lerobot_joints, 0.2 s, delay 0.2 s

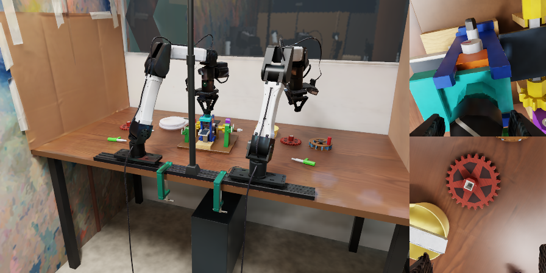R joints -11 113 110 -73 -1 50, 424 -331 205, 23 -3 -97, -86 -47 -19, 67. L joints -34 109 101 -82 1 -116, 298 47 180, 0 0 -100, 99 -14 0, 46. Camera -982 -405 575, 88 32 -36, 34 -94 0
{"right_j1.pos": -11.4, "right_j2.pos": 112.9, "right_j3.pos": 109.8, "right_j4.pos": -72.9, "right_j5.pos": -1.2, "right_j6.pos": 50.4, "right_grip.pos": 71, "left_j1.pos": -34.3, "left_j2.pos": 109.2, "left_j3.pos": 101.4, "left_j4.pos": -82.1, "left_j5.pos": 0.9, "left_j6.pos": -115.8, "left_grip.pos": 49}

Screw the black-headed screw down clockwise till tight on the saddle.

{"right_j1.pos": -11.4, "right_j2.pos": 112.9, "right_j3.pos": 109.8, "right_j4.pos": -72.9, "right_j5.pos": -1.2, "right_j6.pos": 50.4, "right_grip.pos": 71, "left_j1.pos": -34.3, "left_j2.pos": 109.2, "left_j3.pos": 101.5, "left_j4.pos": -82.1, "left_j5.pos": 0.9, "left_j6.pos": -116.4, "left_grip.pos": 37}
